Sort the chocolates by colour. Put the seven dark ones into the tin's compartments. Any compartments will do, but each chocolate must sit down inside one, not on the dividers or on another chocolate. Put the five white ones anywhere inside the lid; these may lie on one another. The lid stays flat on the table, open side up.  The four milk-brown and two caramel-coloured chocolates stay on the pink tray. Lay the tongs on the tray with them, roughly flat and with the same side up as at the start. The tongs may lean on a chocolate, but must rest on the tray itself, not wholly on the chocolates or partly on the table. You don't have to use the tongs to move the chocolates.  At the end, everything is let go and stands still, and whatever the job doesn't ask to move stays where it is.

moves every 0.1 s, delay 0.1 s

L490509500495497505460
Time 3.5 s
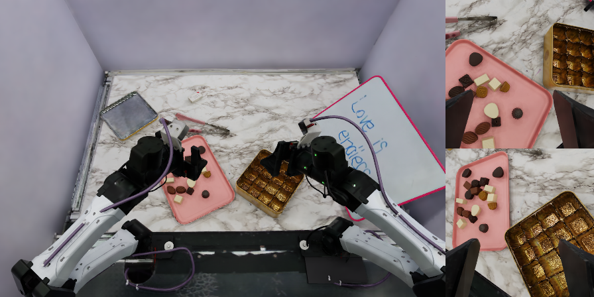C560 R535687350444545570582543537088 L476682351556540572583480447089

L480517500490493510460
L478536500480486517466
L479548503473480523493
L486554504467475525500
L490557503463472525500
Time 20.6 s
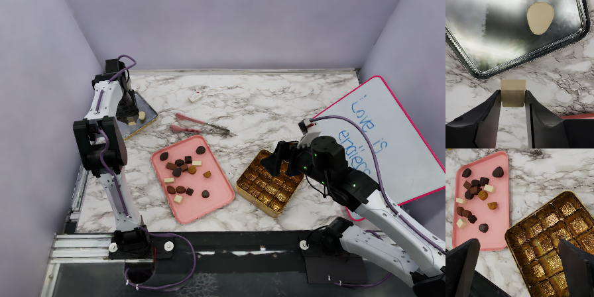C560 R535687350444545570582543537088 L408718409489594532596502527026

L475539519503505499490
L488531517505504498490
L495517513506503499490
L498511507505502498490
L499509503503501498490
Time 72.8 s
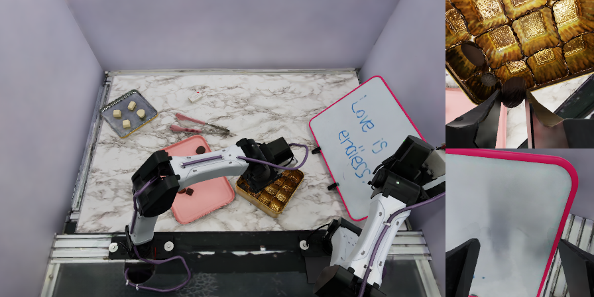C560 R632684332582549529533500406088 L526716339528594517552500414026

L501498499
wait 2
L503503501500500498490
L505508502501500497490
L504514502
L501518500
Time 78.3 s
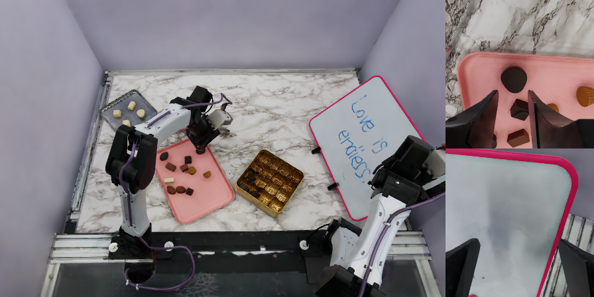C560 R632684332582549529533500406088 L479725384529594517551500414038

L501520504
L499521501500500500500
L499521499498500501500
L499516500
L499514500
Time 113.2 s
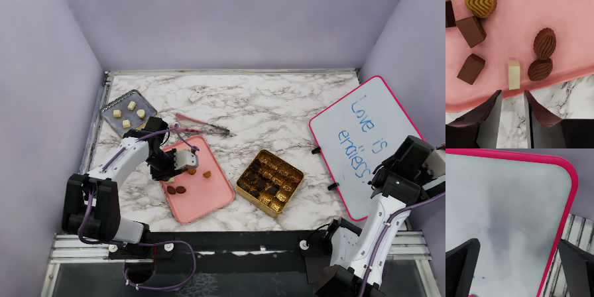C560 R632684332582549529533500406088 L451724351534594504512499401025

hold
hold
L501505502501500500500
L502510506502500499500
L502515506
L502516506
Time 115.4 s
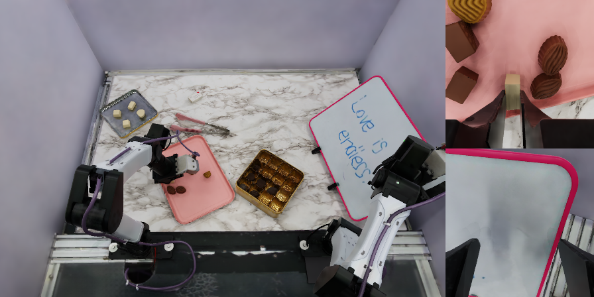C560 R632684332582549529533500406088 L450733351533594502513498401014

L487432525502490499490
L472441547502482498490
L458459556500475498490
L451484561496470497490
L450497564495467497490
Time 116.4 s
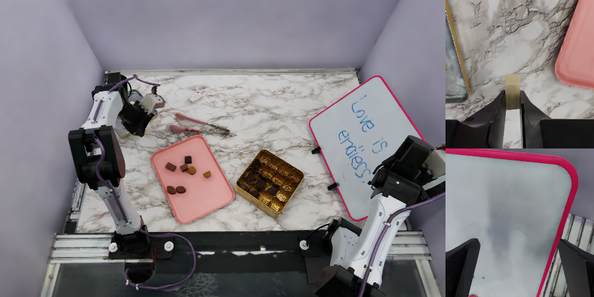C560 R632684332582549529533500406088 L423717396529592525567499425014

L448495576503461498490
L449509571503464500490
L452522563503467501490
L467529538501474501490
L478529522501480502490
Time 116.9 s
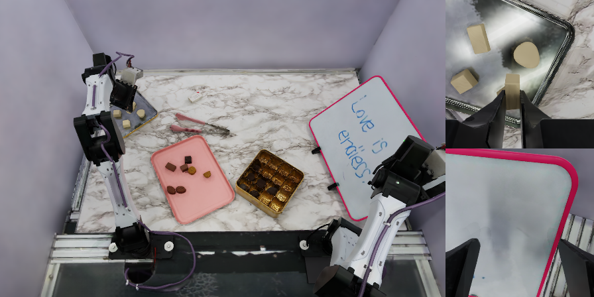C560 R632684332582549529533500406088 L405725426519590540592498460014

L487518507501487502490
L490508503502491503490
L490501503502494504490
L490494505503495504490
L490490507504496505490
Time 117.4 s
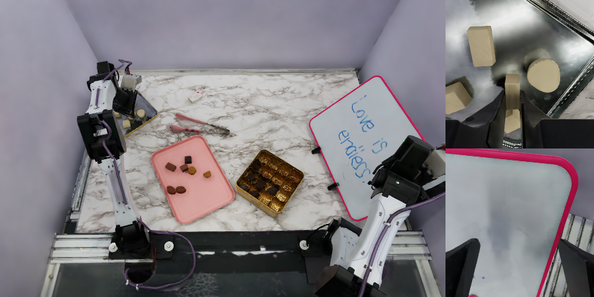C560 R632684332582549529533500406088 L404733425518591537594495468014

L490490507504496505490
L490490506504497505490
L490490506504497504490
L491490505503497504490
L493490503503498503490
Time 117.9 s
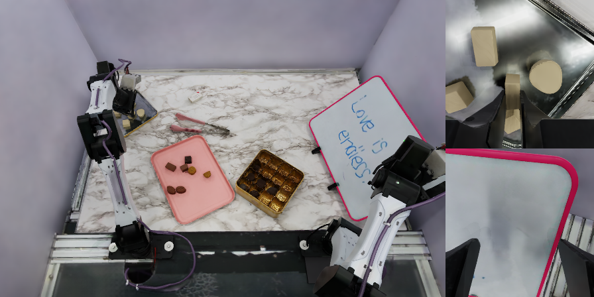C560 R632684332582549529533500406088 L403733426515591539595497469014

L495490502502498502490
L497491501
L498491501
L499491501
L500492501
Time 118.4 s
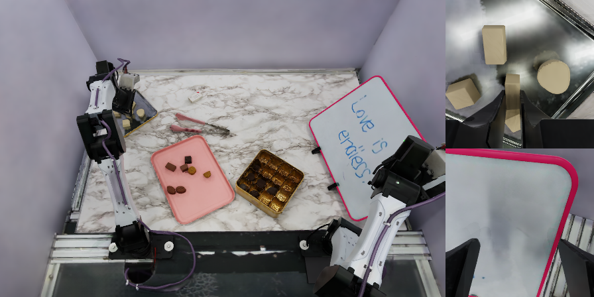C560 R632684332582549529533500406088 L402732427512591540596500471014

L501495501
L502498501
L502500500
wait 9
L502500501500501500515
L501500501500501500515
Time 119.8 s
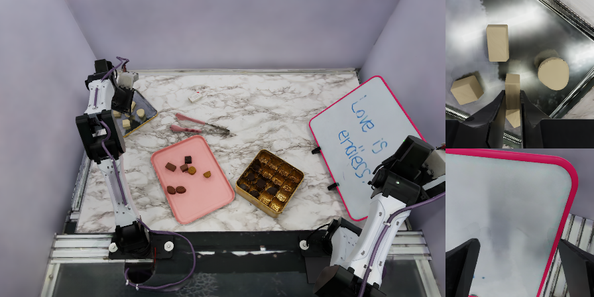C560 R632684332582549529533500406088 L401731427512590541596500471014

L502484500500501500514
L503469498
L523465482499497500500
L542469464497494500500
L562484445494490500500
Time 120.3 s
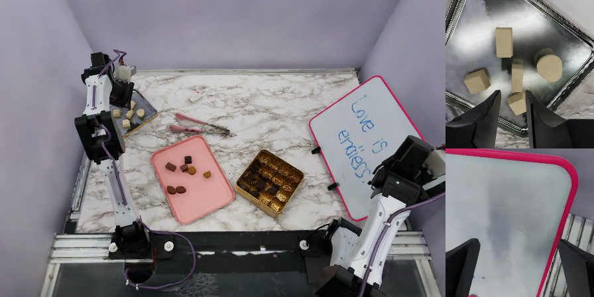C560 R632684332582549529533500406088 L402722425512590542596500473028

L570488447497488502500
L569497453499485503500
L562505454499481504500
L557510454498478504500
L554510453498477504500
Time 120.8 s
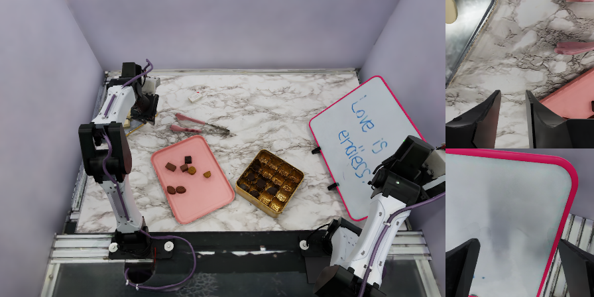C560 R632684332582549529533500406088 L432716402510593537598497482028

L555509452498477504500
L555508451498477504500
L554513452499479504500
L550518452498480504500
L530528464498483504500
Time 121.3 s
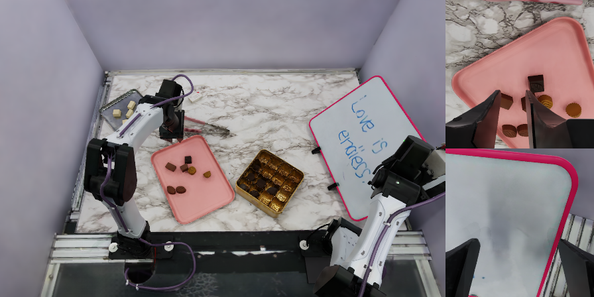C560 R632684332582549529533500406088 L458715383504594535600496499028

L514533478499486505500
L497529492500488505500
L492521500502491505500
L494515503502495505500
L494514501501497505500
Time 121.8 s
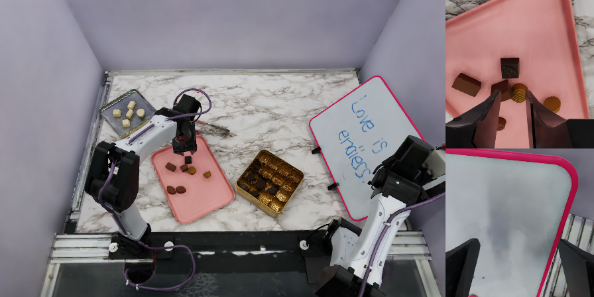C560 R632684332582549529533500406088 L466721375501594533599496510028

L493514499500498506500
L493514498500498506500
L493513498500499506500
L495511499499499504500
L497507500
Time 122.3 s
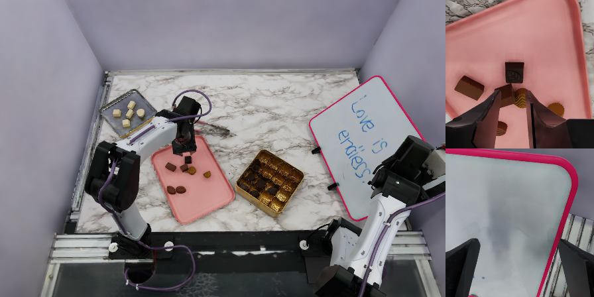C560 R632684332582549529533500406088 L464722375497594534599499513028

L499505500
L500502499
hold
hold
L502505501501501499508
L505510502502502499508
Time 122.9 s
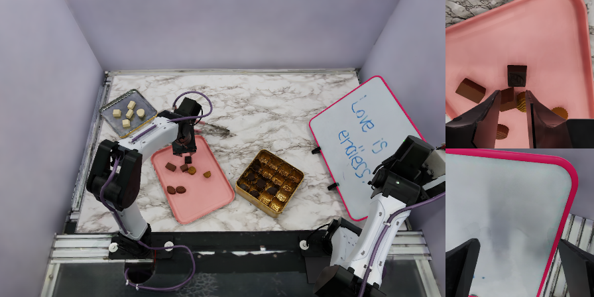C560 R632684332582549529533500406088 L463724376495594534599501513029

L505515502502502499506
L505517502
L503517503
L502516503
L501514501500501500500
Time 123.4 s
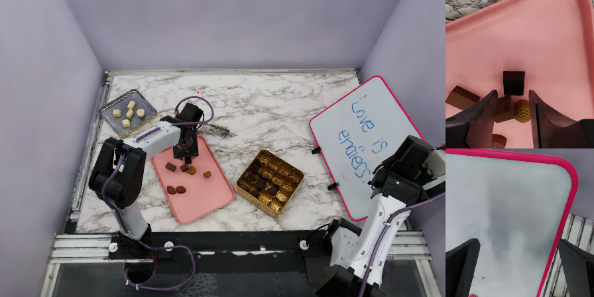C560 R632684332582549529533500406088 L464730375496594534599500512035

L500512499499501500500
L500507500
L500503500
hold
hold
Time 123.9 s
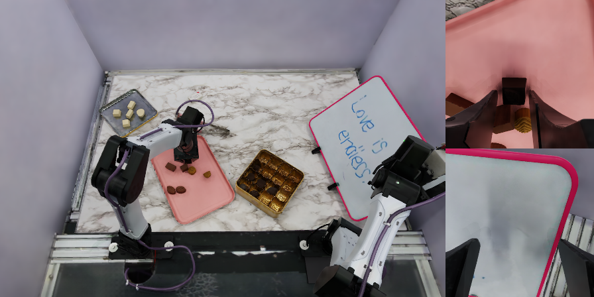C560 R632684332582549529533500406088 L464734375495594533599501512035

hold
L501500500500501500478
L501500500500501500478
L501499500500501500483
L501499500500501500489
L501486500500501500489
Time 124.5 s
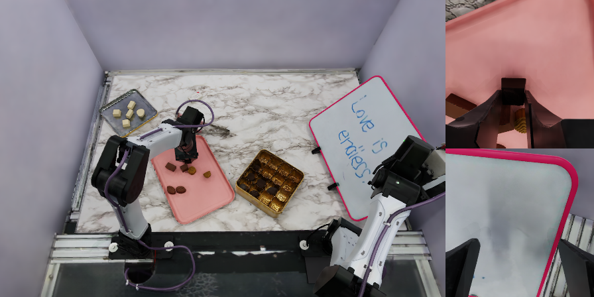C560 R632684332582549529533500406088 L464734375495594534599501512025

L501473500500501500489
L504449498500503500490
L509425498501506499490
L529421486502512498490
L545429470501517499490
L559456452498521500490
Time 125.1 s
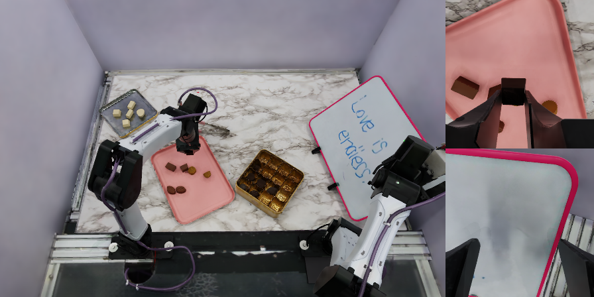C560 R632684332582549529533500406088 L470717376498593536600500505025

L564477445496522502490
L563487447497521502490
L564489453498520501490
L566491458500520501490
L567494460500519501490
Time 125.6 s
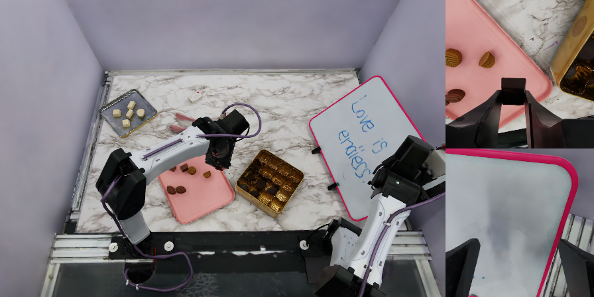C560 R632684332582549529533500406088 L498710355511594532595500470025

L566495460500518501490
L567494460500518500490
L563497463501515500490
L559502465501513500490
L538510477500507501490
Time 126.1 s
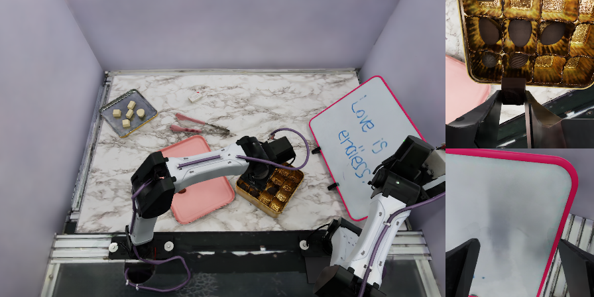C560 R632684332582549529533500406088 L529712337520594528581500442025

L520516488500503501490
L504510499
L502502505501497499490
L501499505501497499490
L500499504501497499490
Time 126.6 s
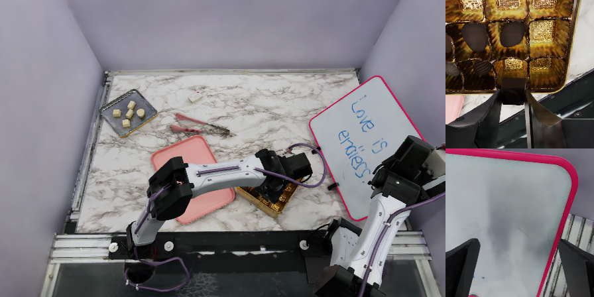C560 R632684332582549529533500406088 L534716332520594526578501438025

L500499504501497499490
L500499504501497500490
L499499504
L499499503
L499499502
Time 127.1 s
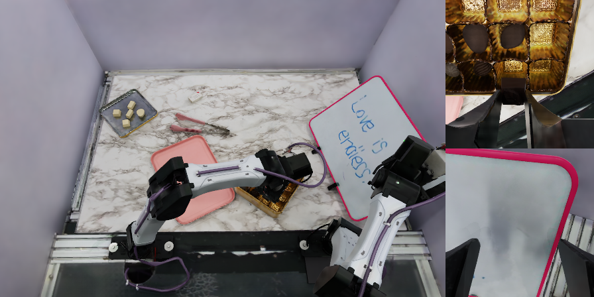C560 R632684332582549529533500406088 L535716333520594527579501439025

L499499502
L499499502
L499499501
L499498501
L500498500
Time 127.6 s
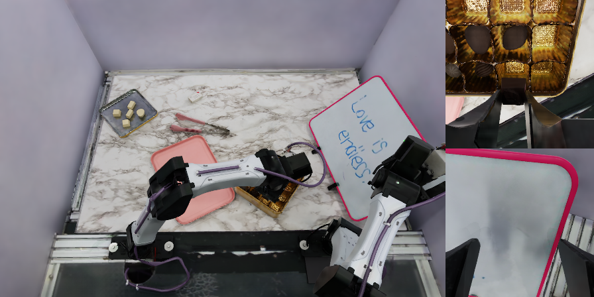C560 R632684332582549529533500406088 L535716333520594527580501440025

L500498500
L500498500
L500498500
hold
hold
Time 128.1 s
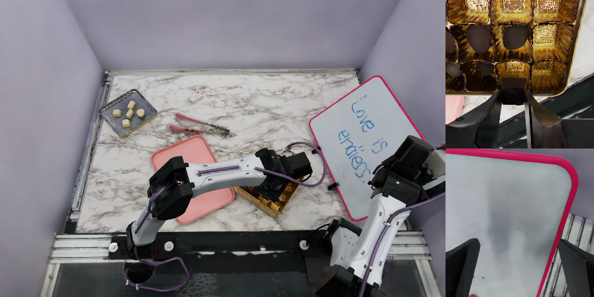C560 R632684332582549529533500406088 L534716333519594527580501440025

L503504501500501498490
L505509503501502497490
L504514503501502497490
L503520501
L498522499500502500490
L497520498499502501490
L498514498
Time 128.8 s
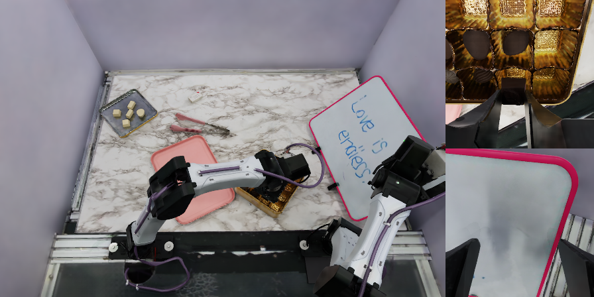C560 R632684332582549529533500406088 L534720334520594528580501440025

L499512498
L498511498
L498510498
L498510498
L498511498
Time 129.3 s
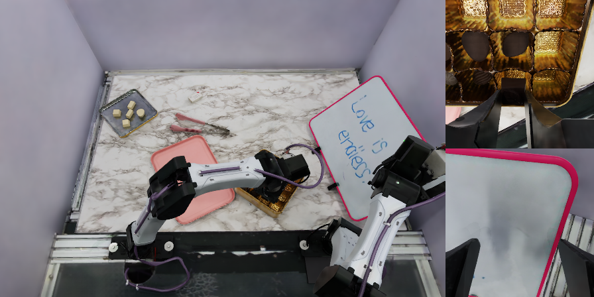C560 R632684332582549529533500406088 L535720334520594528580500440025

L498509498
L500505499
L502502499
L502500499
hold
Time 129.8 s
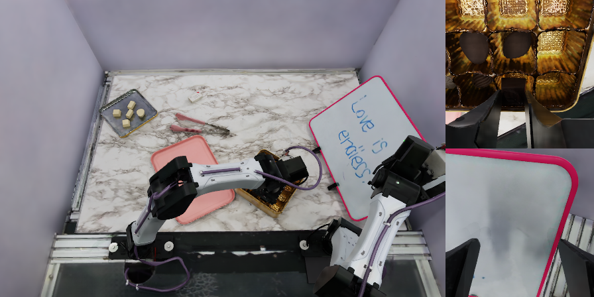C560 R632684332582549529533500406088 L534723334520594527579501439025

hold
hold
hold
hold
L499500500500499500514
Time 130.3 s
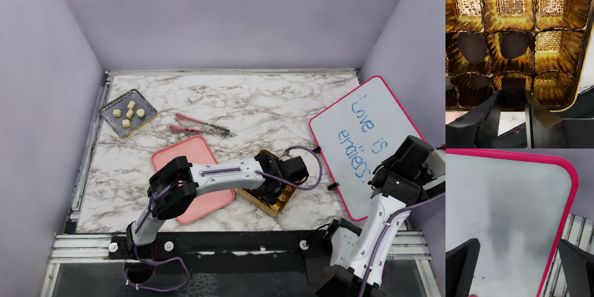C560 R632684332582549529533500406088 L534723334521594527579500439025

hold
L499484500
L498468501500500500492
L486458520501507501491
L475452540502514500493
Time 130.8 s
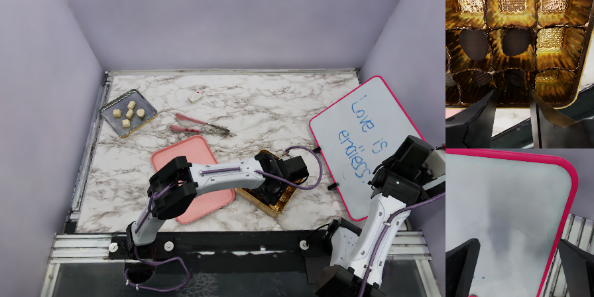C560 R632684332582549529533500406088 L534721334520594526579501438032

L459462558502522501500
L450467567503528501500
L451472566504536500500
L453479561504541500500
L455485557504546500500
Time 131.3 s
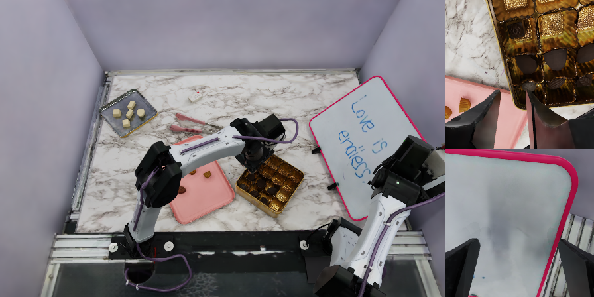C560 R632684332582549529533500406088 L518713359522595524565504424029

L457487557504547500500
L458487559505548499500
L461486561505548498500
L463490562505547498500
L462495560503545499500
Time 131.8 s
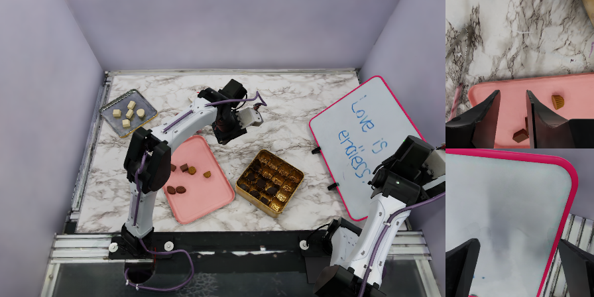C560 R632684332582549529533500406088 L497711387530594515521509403029

L464505553502541499500
L468512546501537498500
L481520523499528498500
L495522506498521498500
L506511494499514497500
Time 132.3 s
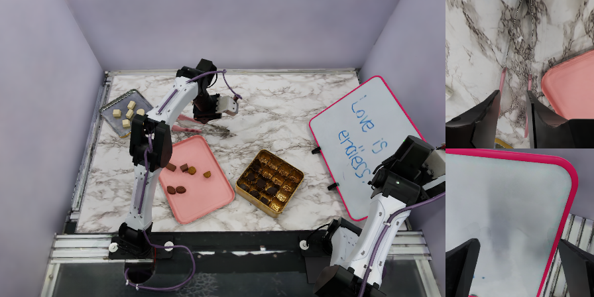C560 R632684332582549529533500406088 L482718407532595508490512401029

L511502491499510496500
L512498493499506496500
L513494495500505496500
L512493495500504496500
L512493496500503496500
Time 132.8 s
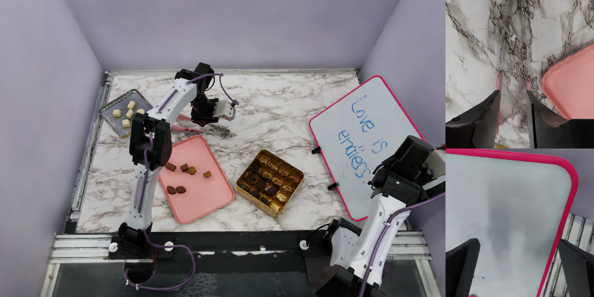C560 R632684332582549529533500406088 L481721406532595504482510402029

L510493496500502497500
L508494497500502497500
L504494499
L501494500
L499494501
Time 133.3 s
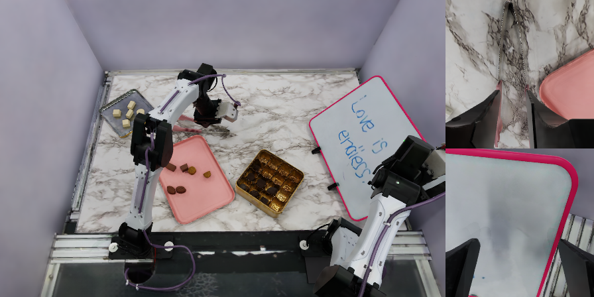C560 R632684332582549529533500406088 L484721405535594502479510403029

L498495501
L498495501
L498495501
L498495501
L498495501
L498495501
L498496501
L498496501
L499497501
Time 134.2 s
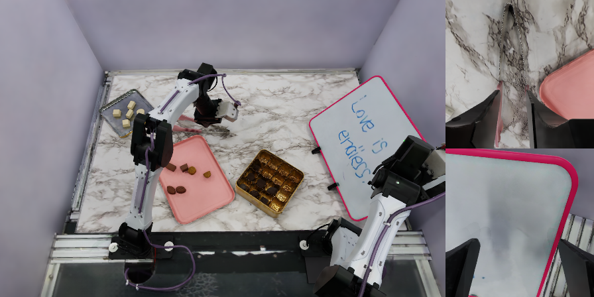C560 R632684332582549529533500406088 L485721405536593502479510403029

L498498501
hold
hold
hold
hold
